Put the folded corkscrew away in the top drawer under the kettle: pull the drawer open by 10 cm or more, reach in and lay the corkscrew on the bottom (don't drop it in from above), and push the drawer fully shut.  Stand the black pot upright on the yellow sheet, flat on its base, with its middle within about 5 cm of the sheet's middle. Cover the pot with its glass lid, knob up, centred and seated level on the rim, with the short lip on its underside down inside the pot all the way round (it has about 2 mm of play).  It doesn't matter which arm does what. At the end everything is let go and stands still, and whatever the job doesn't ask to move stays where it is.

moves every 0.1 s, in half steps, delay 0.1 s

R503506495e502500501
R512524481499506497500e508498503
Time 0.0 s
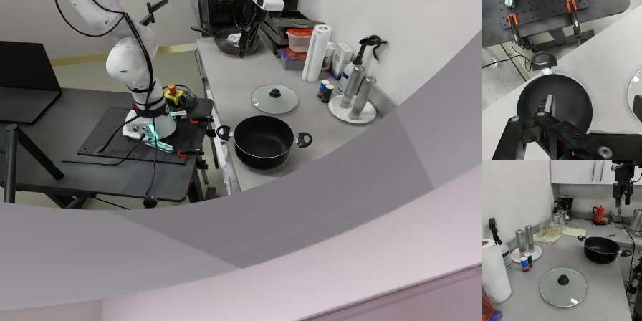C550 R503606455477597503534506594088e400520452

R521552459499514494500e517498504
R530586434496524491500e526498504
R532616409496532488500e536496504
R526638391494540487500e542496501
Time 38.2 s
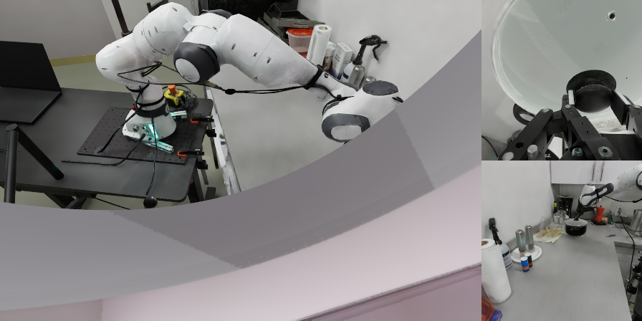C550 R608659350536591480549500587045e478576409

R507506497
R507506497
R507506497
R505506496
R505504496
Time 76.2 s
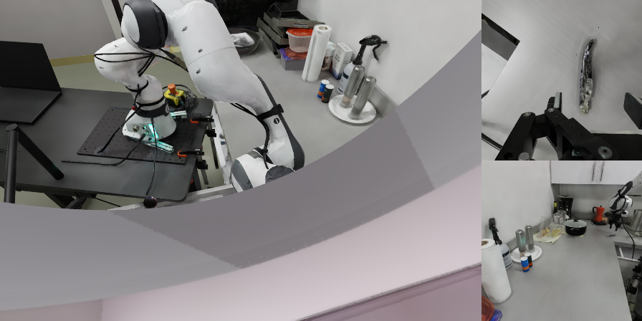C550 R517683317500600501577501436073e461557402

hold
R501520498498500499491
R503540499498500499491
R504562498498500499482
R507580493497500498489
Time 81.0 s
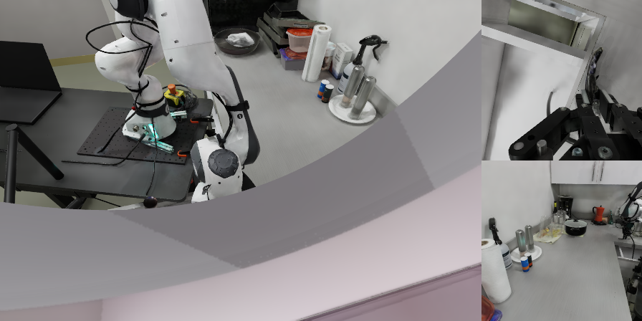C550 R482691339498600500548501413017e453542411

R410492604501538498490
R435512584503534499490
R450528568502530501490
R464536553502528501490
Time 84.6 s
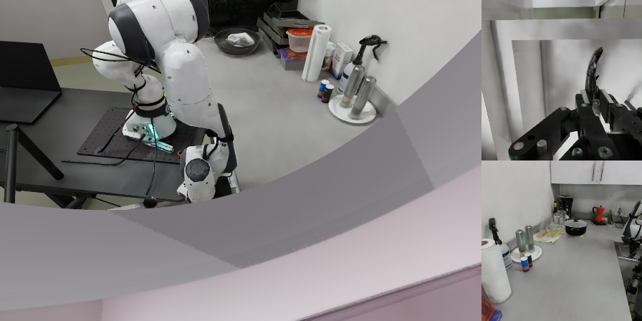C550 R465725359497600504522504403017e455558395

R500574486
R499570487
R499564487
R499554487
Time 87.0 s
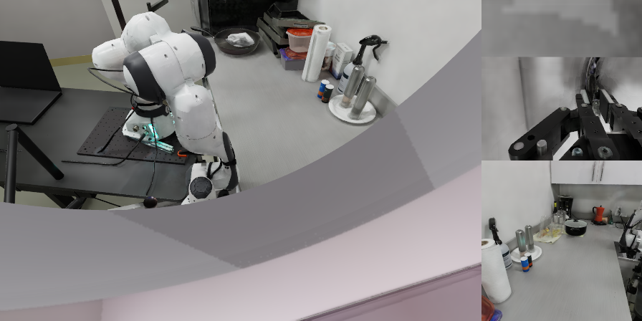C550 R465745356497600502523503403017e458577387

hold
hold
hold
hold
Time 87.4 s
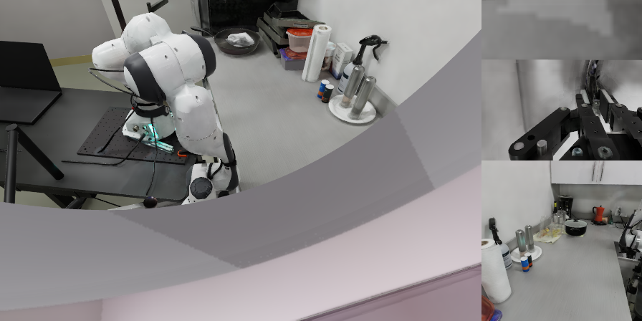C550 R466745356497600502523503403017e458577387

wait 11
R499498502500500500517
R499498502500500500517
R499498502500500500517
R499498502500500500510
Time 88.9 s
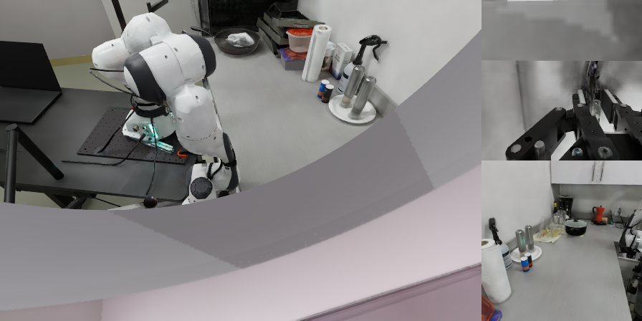C550 R466745356497600502523503403033e458577387

hold
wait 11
R498478499
R499458497
R499438497
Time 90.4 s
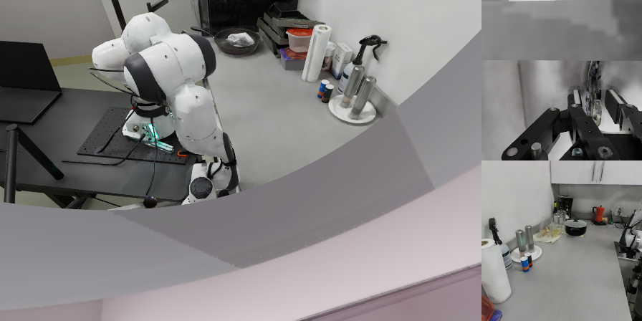C550 R466744356497600502523503403034e458576387

R499424497
R497414501502500501496
R497410505
R498408511503498502489
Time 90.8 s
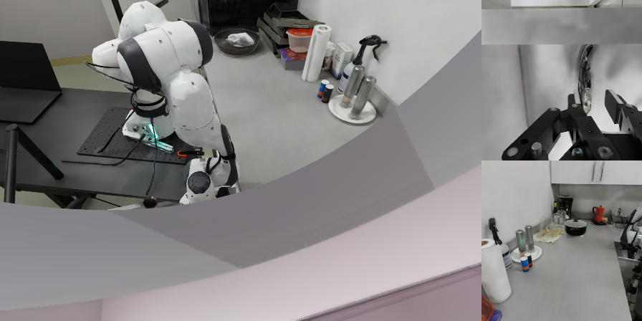C550 R466734354498600501523501403030e457568390

R500406512503500502493
R500406514503500502489
R500404514503500502495
R501390517503502502486
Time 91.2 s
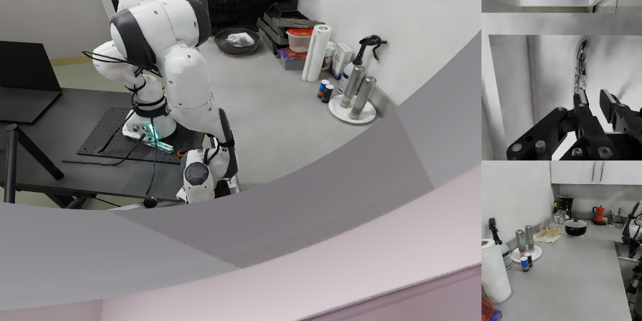C550 R465722354498600501525501403017e455557397

R501378517503502502491
R504382524503504502486
R504390531504504500494
R504418538504492500493
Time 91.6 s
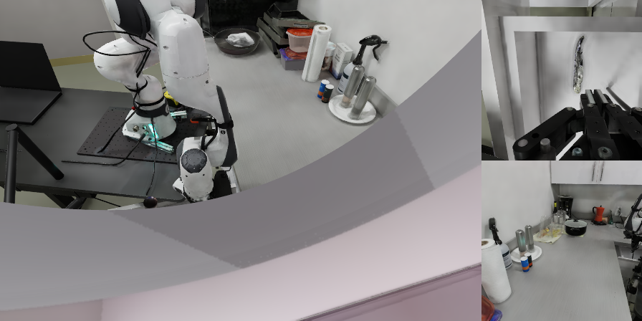C550 R466707355498600501524502403001e453546406

R501440539506482502500
R499456547512458503500
R497466553516436505500
R499470566521412504500
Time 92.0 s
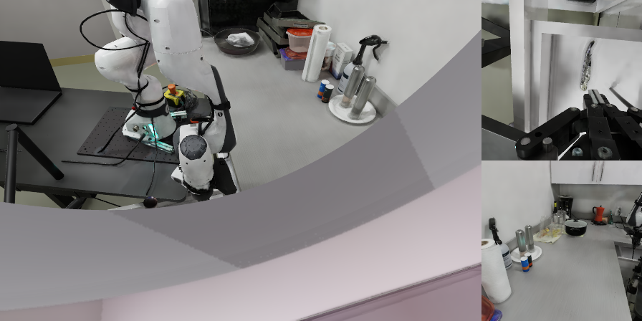C550 R466701362497600505540506408000e449539413

R498472577522396502500
R499474587525386502500
R502476594525382502500
R503476596525380502500
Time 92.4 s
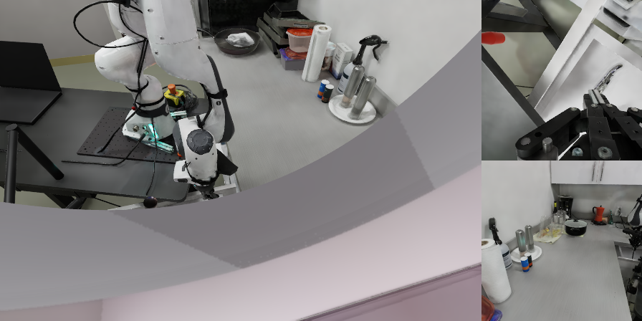C550 R466699374490599514581516444000e446535416

R502476594525380502500
R501480588525380502500
R501482584524382503500
R500492564519402503500
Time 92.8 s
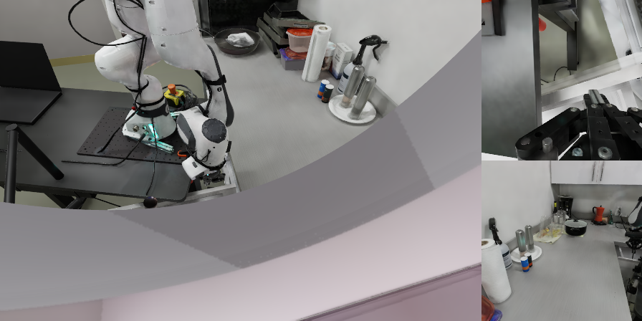C550 R466697388480596518598520503000e445533419

R501500548515420502500
R500518531511450502500
R498534518505470503500
R500552504501484503500
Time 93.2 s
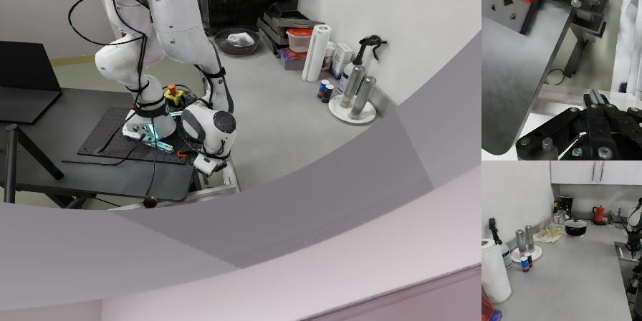C550 R466698396474595518592519534000e446533420

R503566495499490502500
R504576490499494502500
R509580486
R511580483
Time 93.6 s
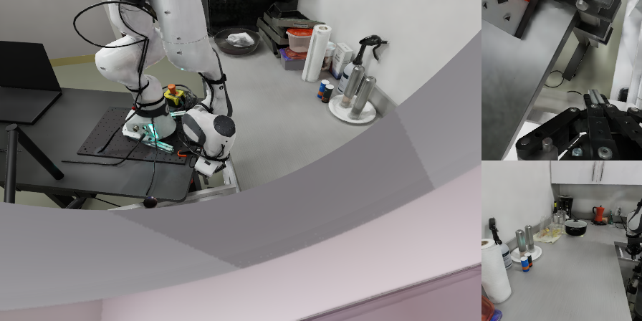C550 R465705397474595517591519536000e451537417

R515580481
R515562481
R515546481
R513530482
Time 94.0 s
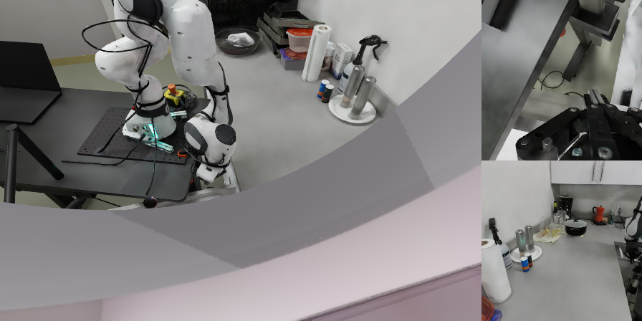C550 R464713397473595517591520537000e456543414

R513518482
R515514484
R514512485
R510512488
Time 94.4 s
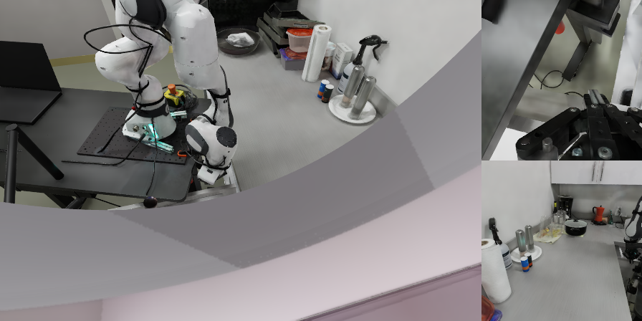C550 R466714396473595517591519537000e458545412

R505512492
R500508496
R499504497
hold
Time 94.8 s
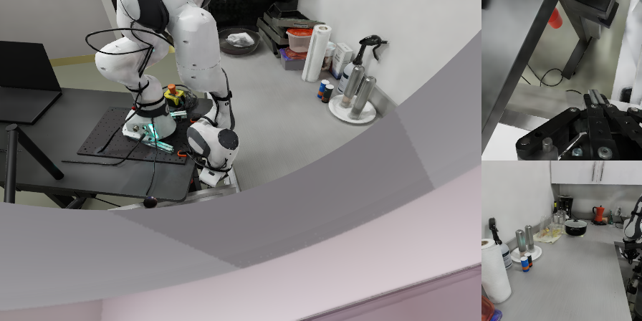C550 R466716395473595517591519537000e459546412

hold
hold
R499496502
R499496502
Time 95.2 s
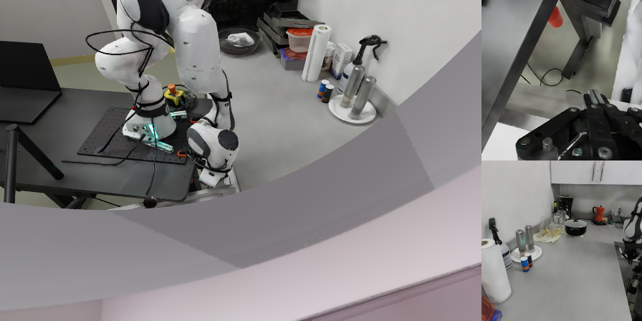C550 R466716395473595516591519538000e459546411

R499496502
R499496502
R499496502
R499496502
R499496502
R499496502
R499496502
R499496502
R499496502
R499496502
R502496494
R504498486
R504498479
R505500473
R508502469
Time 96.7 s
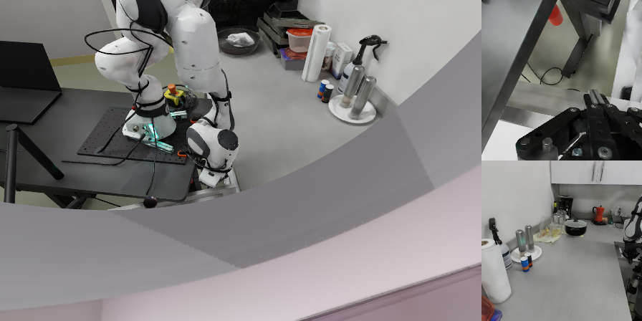C550 R467715393474595516591519537000e458546411

R509504468
R510506459497498501500
R511506445493498500500
R518508416482498498500
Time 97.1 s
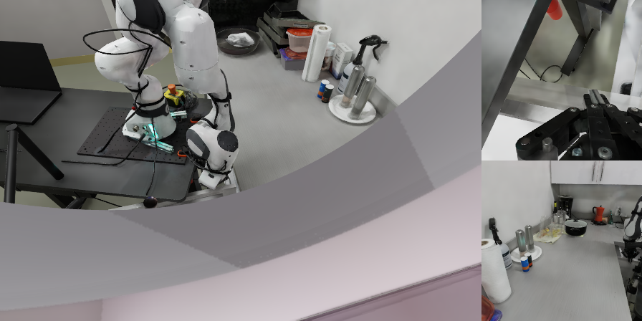C550 R467715391474595516591519536000e458546411

R525512390474500496500
R524512395474500496500
R526518388472500496500
R527522390469500497500
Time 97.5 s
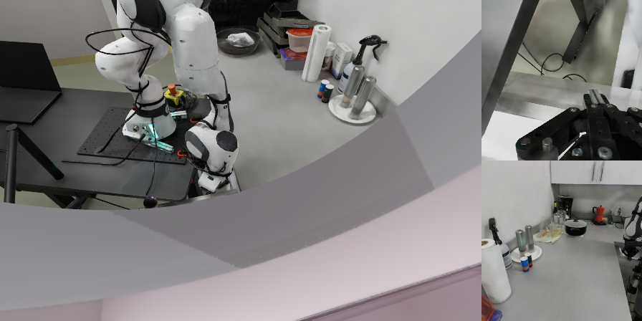C550 R469714382477597507592519533000e460547412

R530528386463498495500
R530534382456498495500
R530540377451496495500
R534546372449496494500
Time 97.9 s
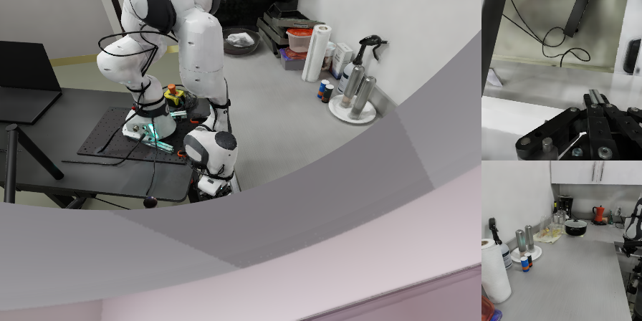C550 R472715369482598491594520528000e466551415

R528542392457494497500
R530544386456494495500
R528546381450494492500
R525538397458494495500
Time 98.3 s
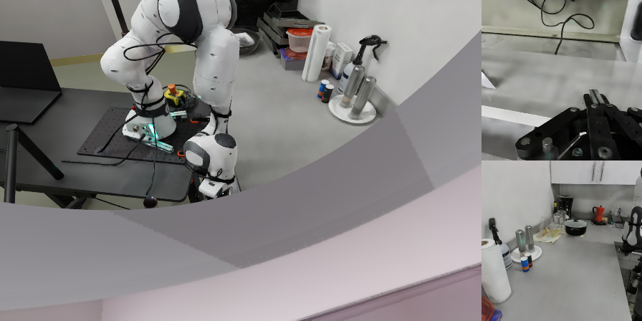C550 R475719359487595473595520524000e476562420

R526540391455492493500
R528544385450492492500
R527538387449492491500
R526536391450490492500
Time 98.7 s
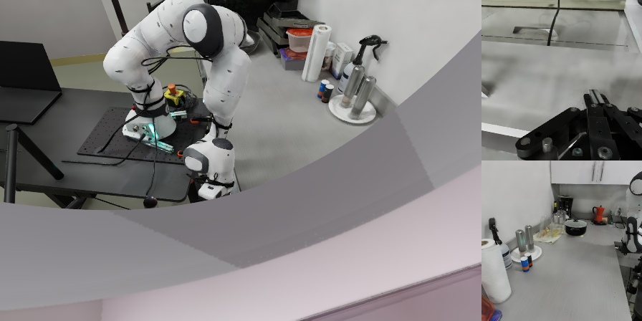C550 R477724349492590457596518521000e485576425

R527530406460490496500
R524522418469490500500
R522516428478492500500
R519512436483492501500
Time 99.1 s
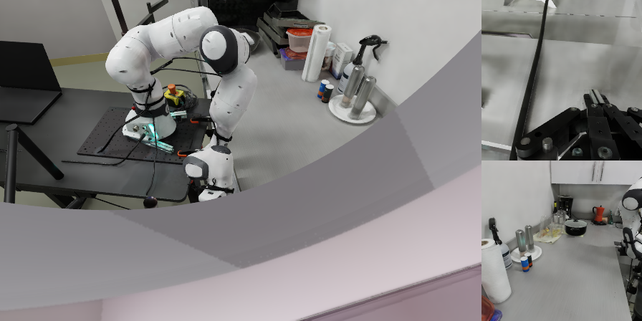C550 R478727342495584446596518520000e489588429

R521508437485494502500
R521504437487494501500
R519504444487494501500
R519504444489496502500
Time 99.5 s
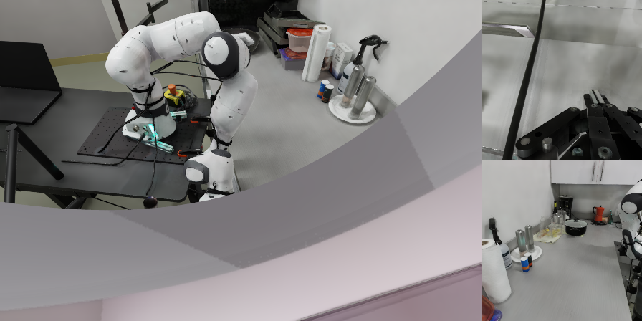C550 R479728338496583444596518520000e490592428

R519504444489496502500
R518504445489496502500
R518506445491496504500
R519506444491496504500
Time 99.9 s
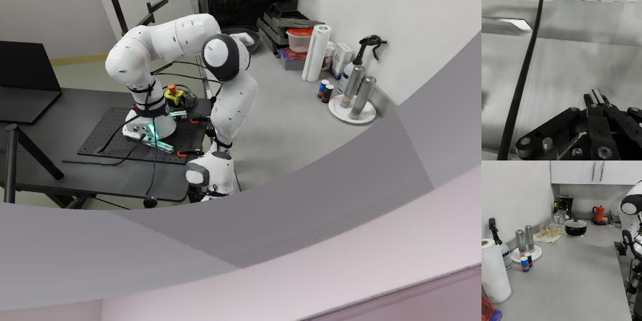C550 R480728336496582443596518520000e490593428

R519506444491496504500
R516506449491496504500
R514506455492494505500
R513506461492494505500
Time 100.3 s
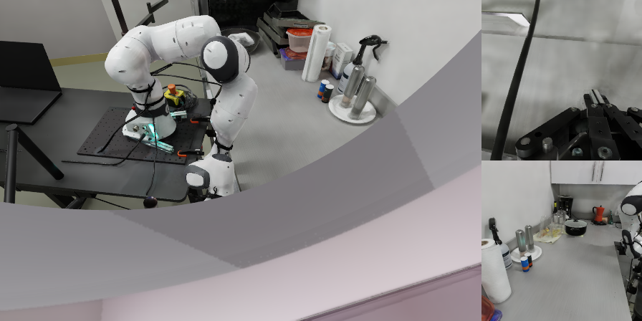C550 R481728333497582442596518520000e489594426

R513506465494494506500
R511506467494494506500
R510504469494494506500
R509504470494494506500
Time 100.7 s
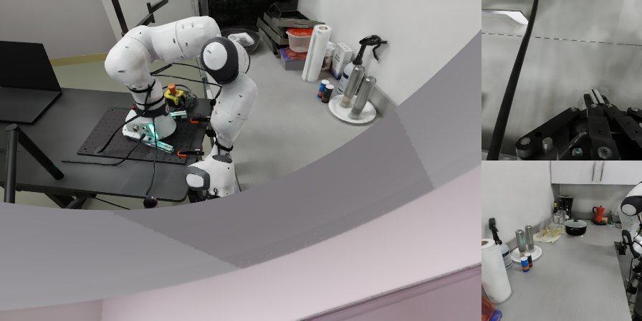C550 R481729332497581442596518520000e489594426

R508502472494494506500
R508502472494496506500
R504494490500496507500
R498486511508498510500
R488474542518498513500
R482460574530500517500
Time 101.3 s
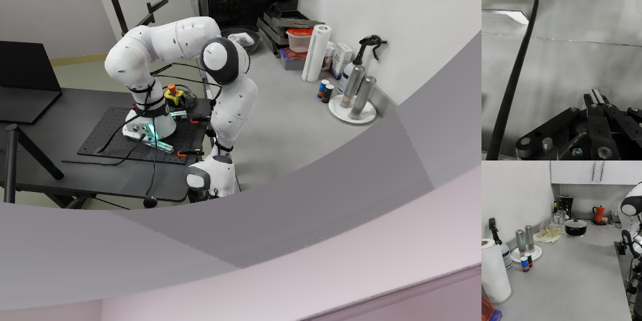C550 R481729332495582443596519520000e489591426

R478438590535500515514
R479422596539500513506
R483394591541498510516
R485376587543496506508
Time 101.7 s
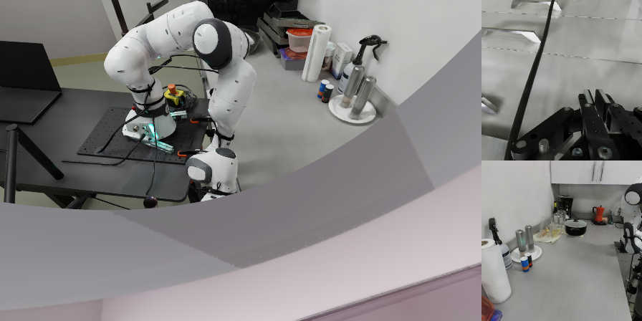C550 R478722342489589455595522520008e483575424

R485358583544494505529
R486346581544492502520
R488340575540492497540
R490340572534490491540
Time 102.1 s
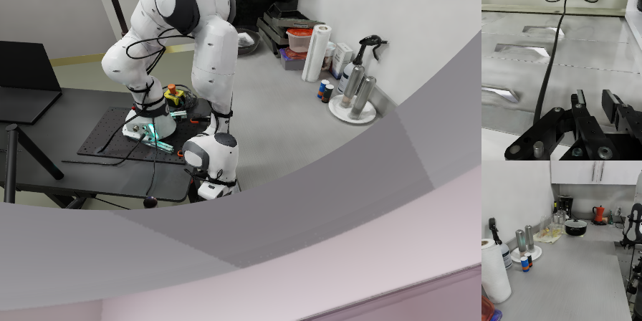C550 R477704349487595472595520524035e468551421

R491364563527490491540
R491386558521490492540
R492428550515492495535
R494462539511492498527
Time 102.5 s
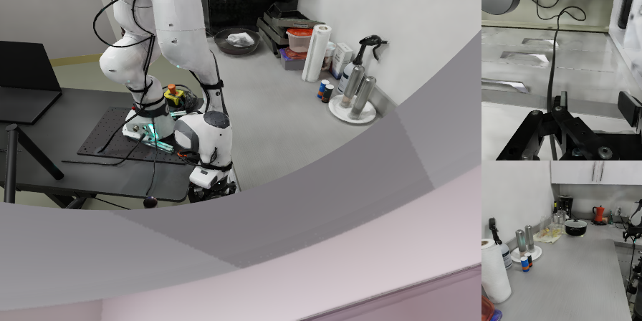C550 R476687353492598480596513526066e450534423

R493486529509492501518
R493498522506492502509
R495500516505494503500
R496500514505494503500
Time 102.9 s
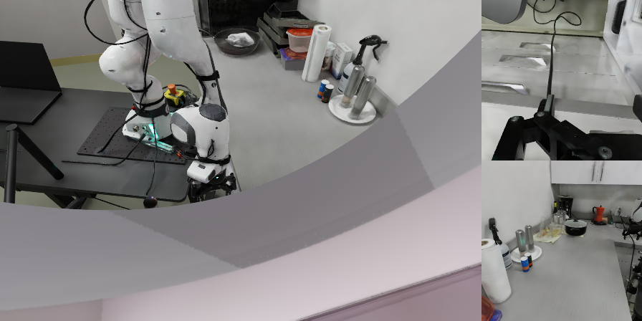C550 R476684356494598483595511528088e445531424

R498498511503496502500
R498496506
R500496504
R499496502
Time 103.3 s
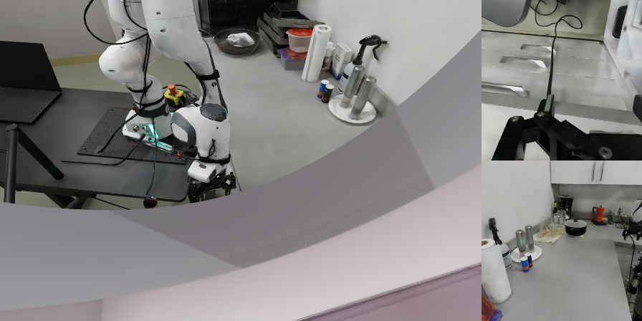C550 R476684357493598484595512530088e444530425

hold
hold
hold
hold
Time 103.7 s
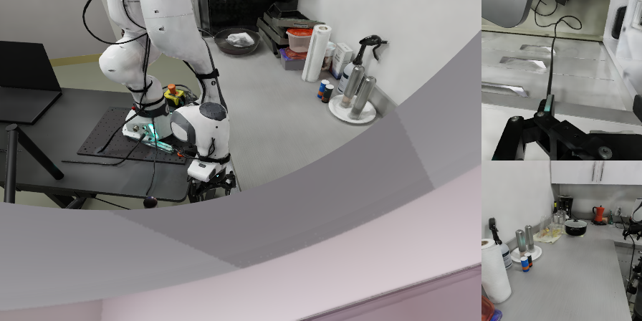C550 R476684357493598484595512530088e444530425

hold
hold
hold
hold
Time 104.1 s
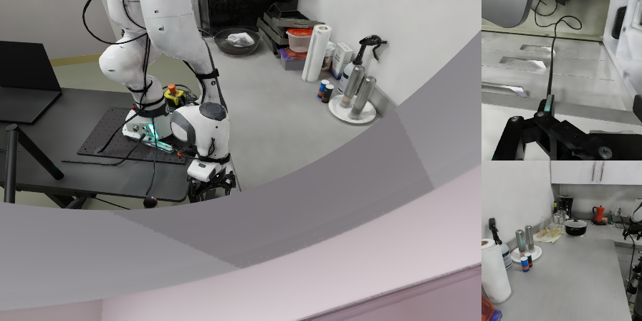C550 R476684357493598484595512530088e444530425

hold
hold
hold
hold
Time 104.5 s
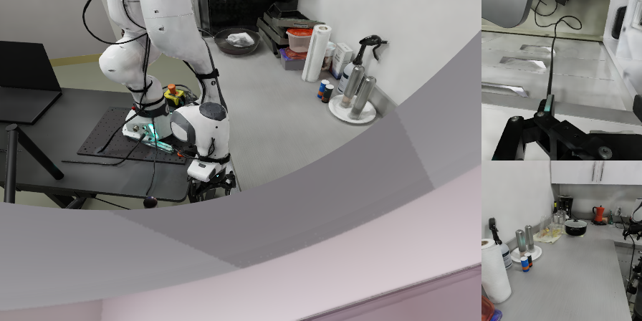C550 R476684357493598484595512530088e444530425

hold
hold
hold
hold
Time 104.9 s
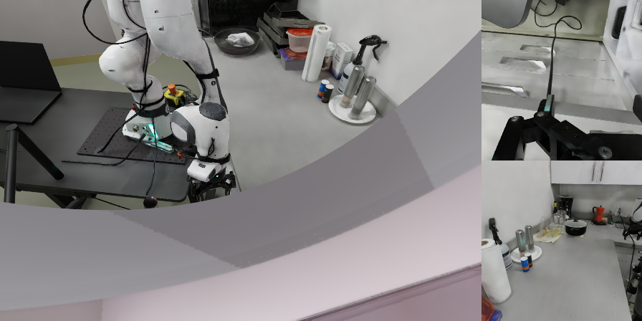C550 R476684357493598484595512530088e444530425

done
